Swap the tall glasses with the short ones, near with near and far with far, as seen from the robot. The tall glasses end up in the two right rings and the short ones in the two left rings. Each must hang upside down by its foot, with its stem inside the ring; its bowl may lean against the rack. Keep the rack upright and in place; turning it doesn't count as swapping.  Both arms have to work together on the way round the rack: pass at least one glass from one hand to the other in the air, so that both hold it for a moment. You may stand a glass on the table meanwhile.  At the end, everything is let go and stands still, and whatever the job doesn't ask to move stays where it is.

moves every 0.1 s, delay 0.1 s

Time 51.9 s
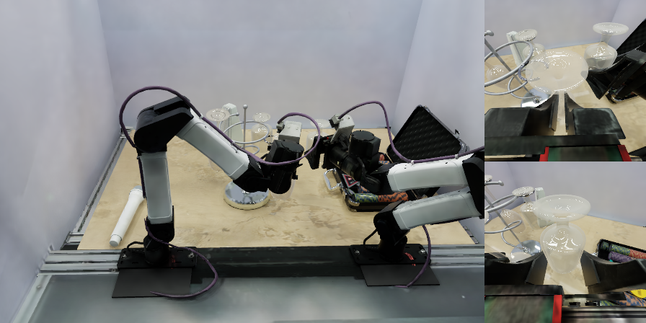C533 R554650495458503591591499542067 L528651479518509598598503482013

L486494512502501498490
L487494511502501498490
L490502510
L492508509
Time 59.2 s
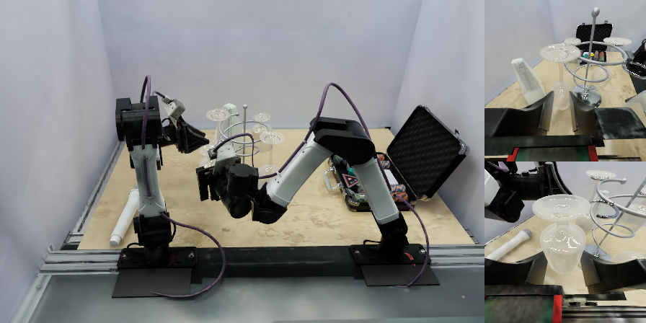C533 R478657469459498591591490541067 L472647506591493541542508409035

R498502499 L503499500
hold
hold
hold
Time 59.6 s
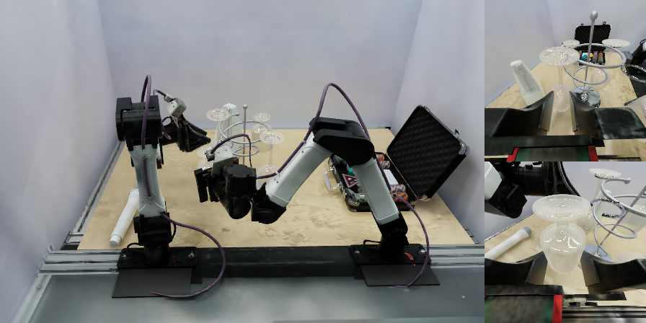C533 R477658468458499591590488542067 L473646506591493540541508409035

hold
hold
hold
hold
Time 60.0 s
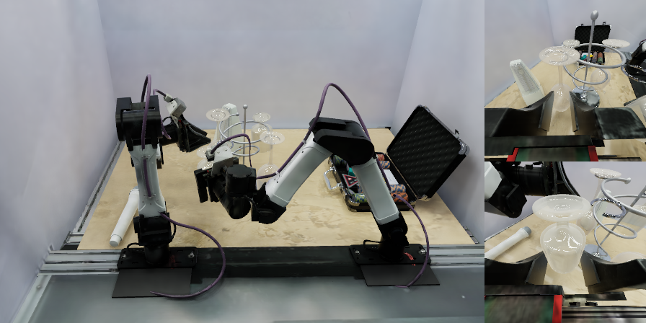C533 R477658468458499591590488542067 L473646506591493540541507409035

hold
hold
R501496503500499504490 L502502504500500501500
R501492506500498507490 L505504508500500502500
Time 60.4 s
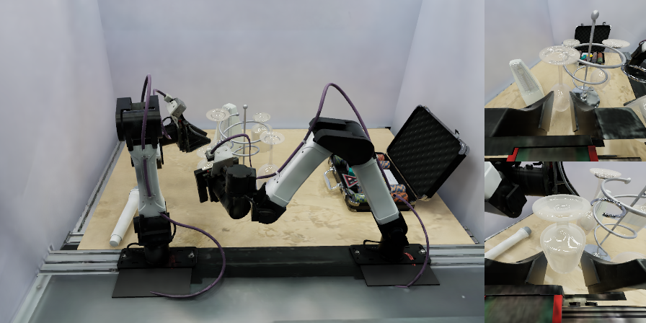C533 R477658469458499591590488542067 L473647506591494540540505409035

R503491509500498508490 L515504513501501503500
R505491512499499508490 L522504517503500504500
R506494508499499506490 L524502515504500503500
R506496503499499504490 L521501512504499502500
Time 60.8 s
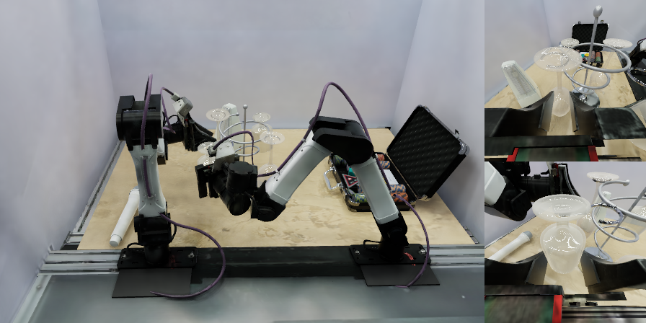C533 R477656472458497591591493542067 L480647509593496536536506407035

R506496499500498503490 L510501509504498502486
R506496498500498503490 L503501508503497501486
R506497498 L498500507503497501490
R507497498 L497500506503497501500
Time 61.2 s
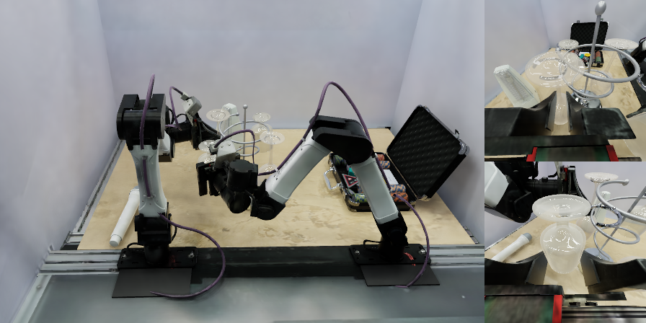C533 R477657473458497591590494542067 L483648510593496535536507407021

R506496499 L498500505503497501500
R503492499 L498500505503498501500
R501490499500500503490 L498499504503498501500
R500492500 L499499502
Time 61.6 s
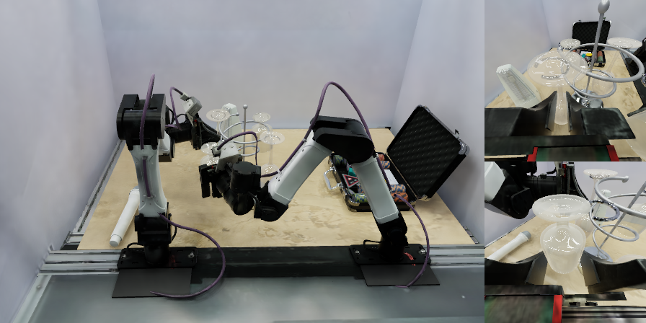C533 R478656472457497590590495543067 L483648511593496537537509407021

R500498500 L499500501501499500480
R500502500 L499500500500500500480
R500503500 L500500500500500500487
R500503500 L500500500500500500489
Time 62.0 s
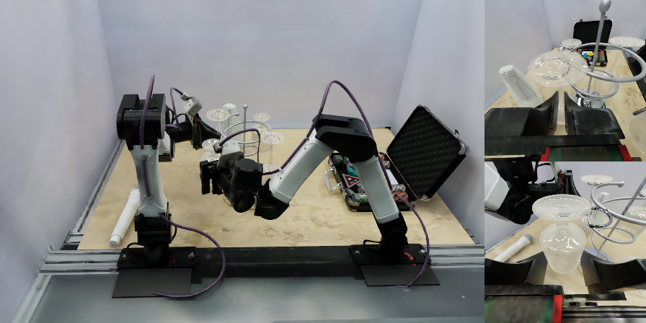C533 R478655472457496590590496543067 L482648511593496538538510408012

R500503500 L500500500500500500489
R500503500 L500500500500500500489
R502503503
R504503506500499499490
R507503509
R509502512
R510499514 L500492499
R509496514 L501485499
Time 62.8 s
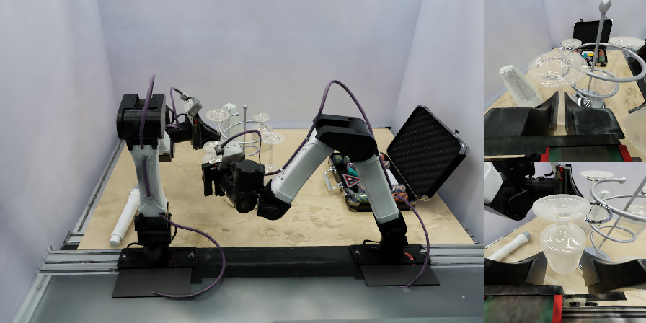C533 R480656475456497590590494543067 L482648511593496538538510408012

R509496513 L495484501498502499490
R509497512 L490483503498502499490
R509499511 L487484506
R509499512 L486488505
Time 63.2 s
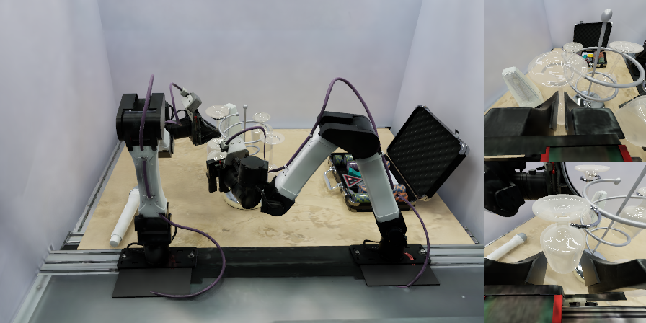C533 R483656477455497589589494544067 L481644513593496538538509408012

R509503512 L487491505501503500490
R509506512500502502490 L488494505502503500490
R506504508 L489497507
R503502504 L489496507502501501490
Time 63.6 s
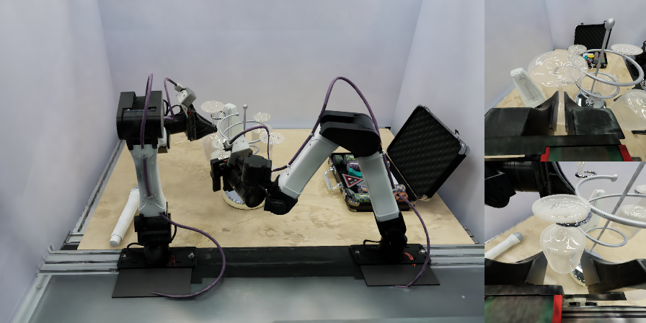C533 R485657481457497590590494543067 L477643516593496537537508407012

R502502502500500502515 L490495508
R501503502500500501515 L491494507
R501503502500500501514 L492497506
R502506502 L492501506500500500490
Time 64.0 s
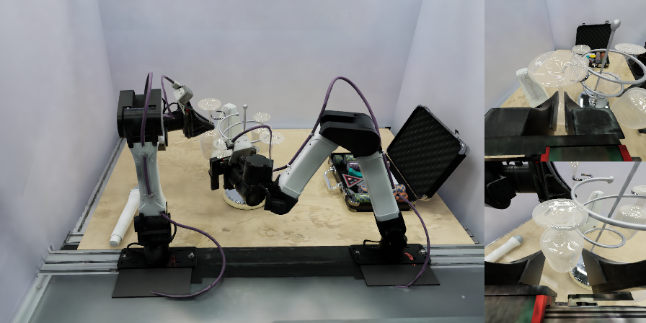C533 R485656481457495590590497543081 L476642518593496537537510408012

R502507501 L492502506
R501508500 L491500507
R501507500 L493498505
R500506500 L494496502
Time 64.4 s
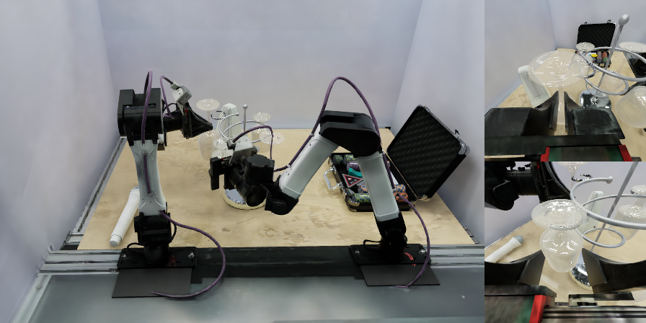C533 R486656481457495590590497543081 L474643520592496538538508408012

R500506500 L496495499
R500505500 L497495499
R500505500 L497496499
R500505500 L497496499
R500505500 L497496500
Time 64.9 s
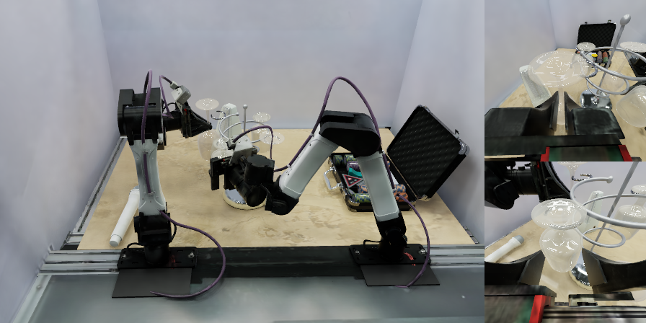C533 R486657481457495590590497543081 L474643520593496537538509408012

R500505500 L498497500
R500505500
R500504500
R500502500
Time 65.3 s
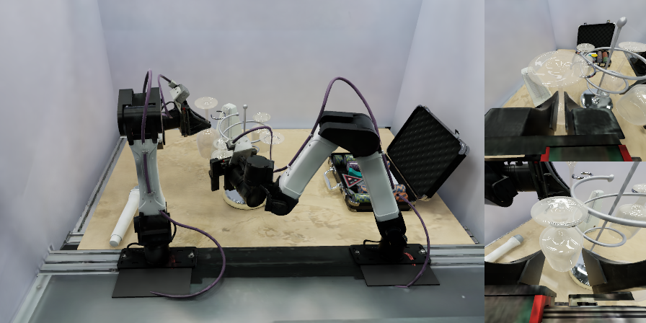C533 R486658481456496590590496543081 L473642520593496537537510408012

hold
hold
hold
hold
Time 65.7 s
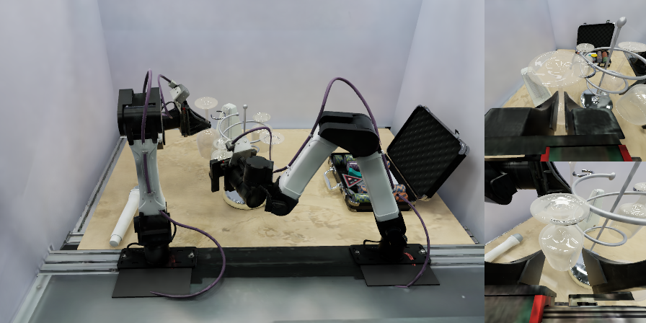C533 R486658481456496590590496543081 L473642520593496537537510408012

R506497491500501501500 L495499496497496500490
R513494481500502501500 L491497492494494500490
R519493473 L482488486491488501490
R520486465501501503500 L476478479491484502490
R520478468500497505500 L476473475492482503490
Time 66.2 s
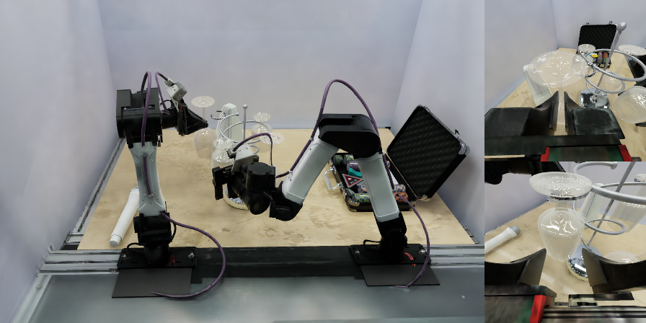C533 R489663474455500589589491545081 L469637518590498543543506410012

R520476473500494505500 L479475474492483503490
R518478480499494504500 L484485478490486502490
R519480482499491503500 L487486478489487502490
R521484482499488501500 L489480477489486503490
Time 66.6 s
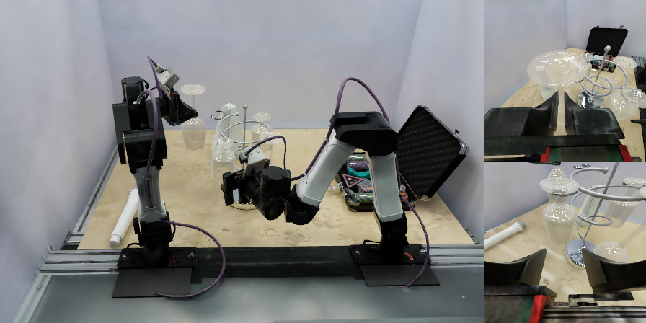C533 R495659468450499587587492549081 L463627510583502556556505417012

R521487483499487500500 L493477477492488503490
R521485488499487501500 L502474473493489504490
R519486491499487502500 L508476473493491504490
R523489494499487501500 L513477472492491504490
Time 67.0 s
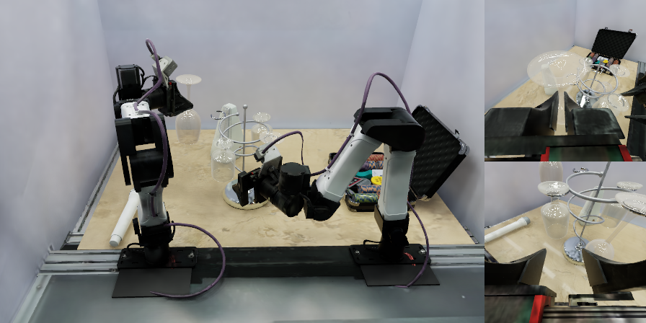C533 R504657464439501579579490561081 L462615503574508567567503426012

R516490497499491501500 L512485478494494503490
R515490498499490502500 L516484477494494503490
R515491498499488502500 L517484477493492502490
R520494498500486501500 L519479476493491503490
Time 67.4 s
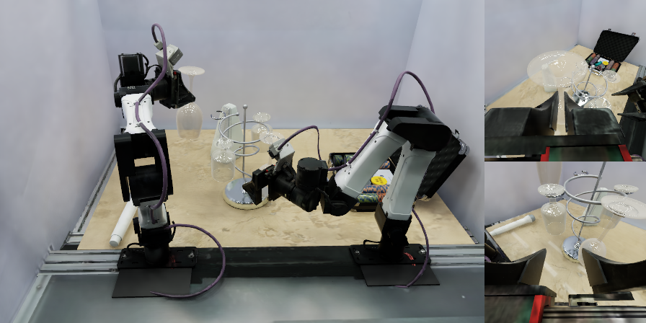C533 R510656464433502574574491567081 L466610498570513570571502429012

R519491501500485502500 L523474473496490503490
R515491501500484503500 L524475472497490503490
R512495500499485502500 L522481476497490502490
R512496502499484502500 L522486479497489502490
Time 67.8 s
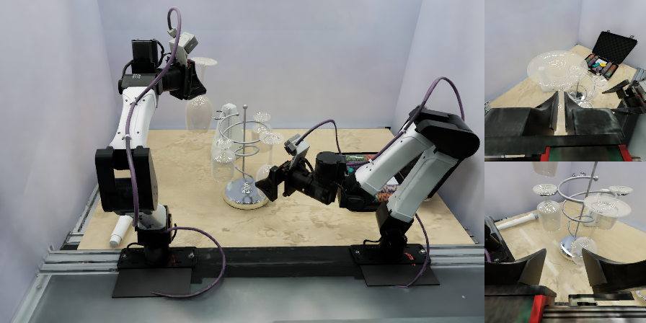C533 R518654467424502565565492576081 L477599488567516573573504432012

R511495504499483502500 L521487481498488502490
R508495503499486502500 L514491487498489501490
R506495503499486502500 L513491488500489500490
R504496501499484502500 L512491491501487500490
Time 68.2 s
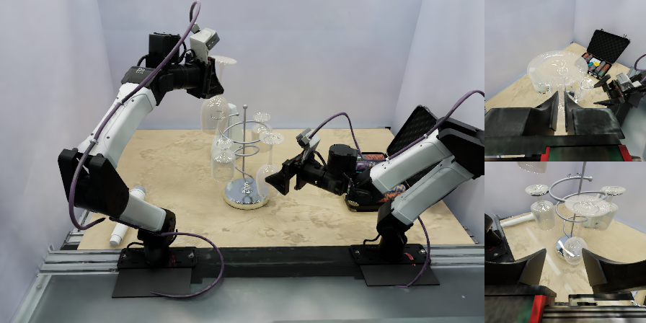C533 R522653470419501559559494581081 L485598483565520573574504433012

R506489507500484503500 L523495487502488499490
R506479511502485505500 L530497485502489497490
R499477502502485505500 L516497496503487497490
R496478500503485504500 L514501499503485495490
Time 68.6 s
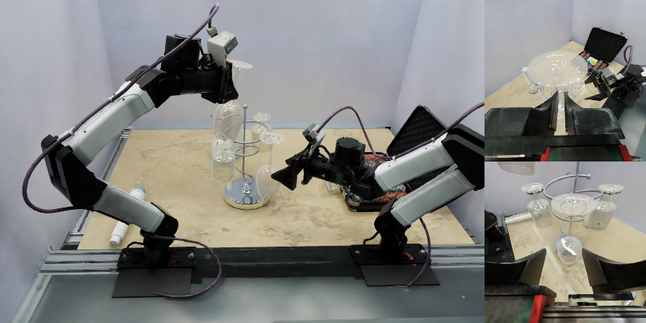C533 R526654476414503551551497586081 L497599474564522574575506434012

R496476503503485504500 L516503498504485494490
R498473507504487505500 L523506492503488493490
R499469512506488505500 L527511488503491492490
R497468509507487505500 L523513490503489490490
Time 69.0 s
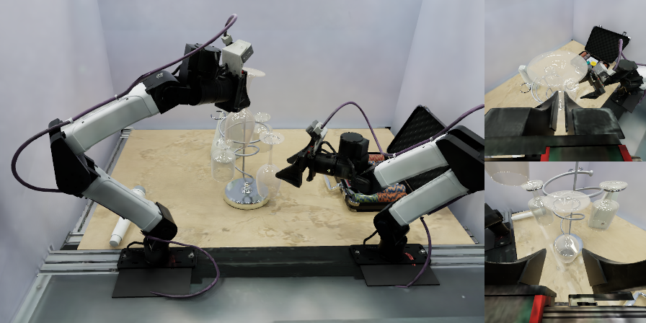C533 R528654479411505545545498589081 L505603470561521577577507437012

R497466510509486505500 L523517489503490490490
R496467509510489505500 L519511490503492490490
R497468511510489504500 L517515492503492490490
R498468514510488504500 L515519492503492489490
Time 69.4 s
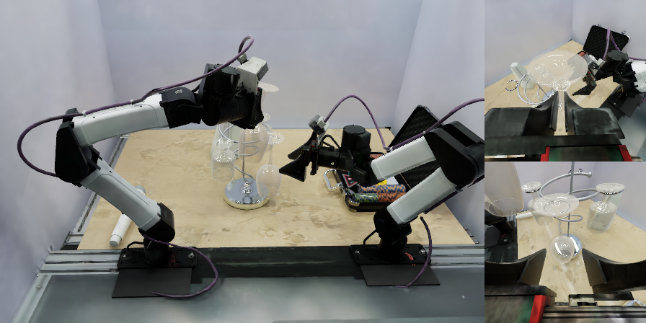C533 R529653482407505535535500594081 L512611465558517580580506441012

R500468520511488503500 L517527488502493489490
R500471518511490503500 L514522490502494491490
R497474516510489502500 L511522492502494491490
R497477518509489501500 L508524494502494490490
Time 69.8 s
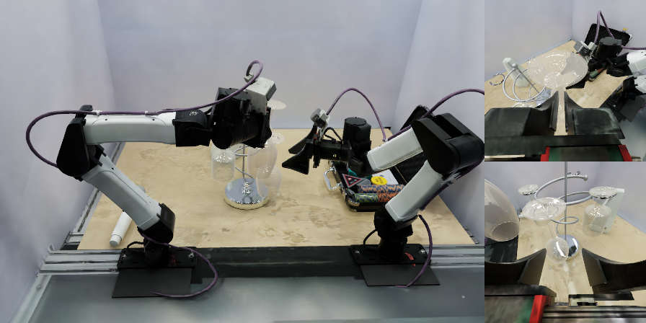C533 R531651488405505529529501596081 L517620461557515581581505442012

R497478523508489500500 L507531492502495490490
R499481529508490500500 L507538492503495493490
R498484528507489500500 L506538493504496494490
R498486521506490500500 L503525496504496494490
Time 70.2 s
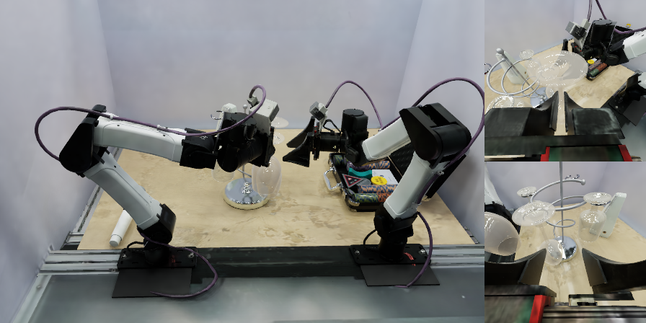C533 R531650495402506521521500598081 L519633459555512583583504444012

R497486520506491501500 L500521497504496493490
R495484520507490501500 L499519498504496493490
R494484525507490501500 L498523497504496494490
R494486528507490501500 L498527497503497496490
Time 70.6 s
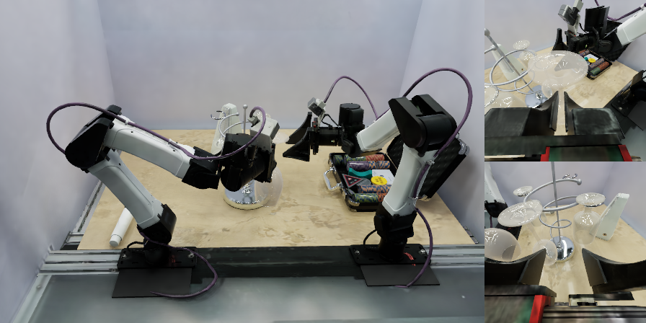C533 R530650502401506514514501599081 L520642459553509584585503447012

R494487525507491501500 L497522497503497496490
R494488522506492501500 L497517498503497495490
R494488520506493501500 L496514498503497495490
R495488519506493501500 L496513498503498496490
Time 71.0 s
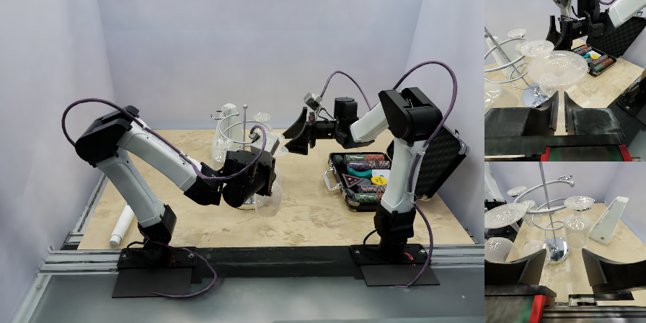C533 R529650508400506507507501600081 L520650458551507586586503448012

R495488518506494502500 L496511498502498496490
R495490517505494502500 L497509498502498495490
R495490516505494502500 L498509498502499495490
R495488515506495502500 L498509498502499496490
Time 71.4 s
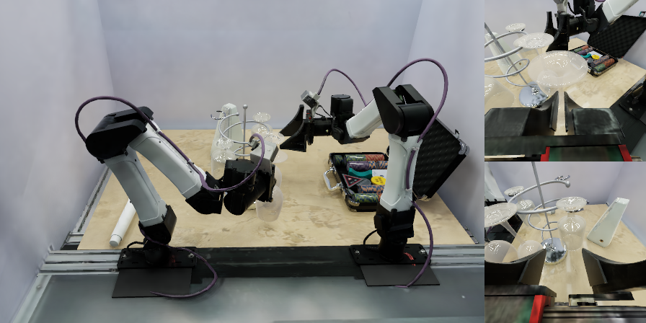C533 R528651512400506502502501600081 L520654459550504586586501450012

R496486513506496502500 L497507498502499497490
R497487511506497501500 L497505498
R497488512506497501500 L496506498501500499490
R497489513505498501500 L496509498
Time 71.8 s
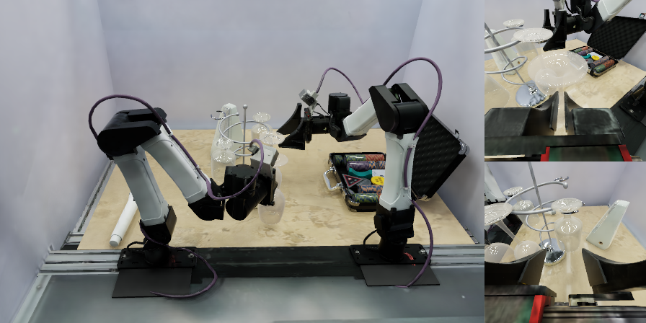C533 R527650515400505498498500600081 L521656459550502587587499450012

R497490513505498501500 L495510497501500502490
R498490510505499501500 L495509497
R498489508505499501500 L495507497
R498488506506499501500 L494504498
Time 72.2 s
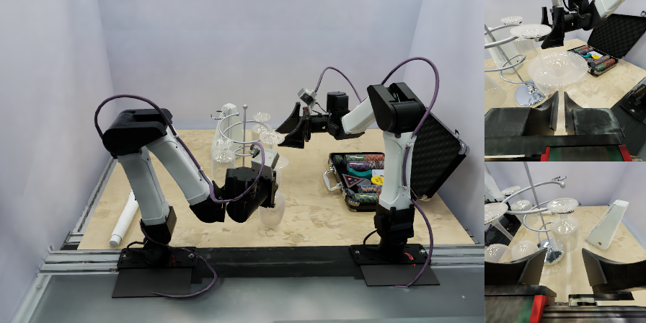C533 R526651516400505498498501600081 L522657459549503587587500451012

R498488506506499501500 L494504498
R499487507506499501500 L494504497
R498487507506499501500 L494504497
R499489506505499501500 L495504498
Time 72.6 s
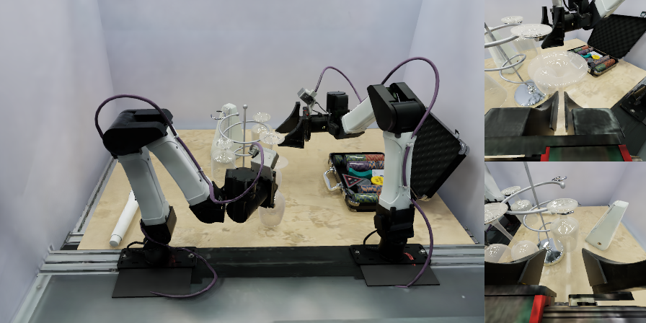C533 R526649517400505497497498600081 L521658458549503587587500450012

R500494503 L497501499
hold
hold
hold
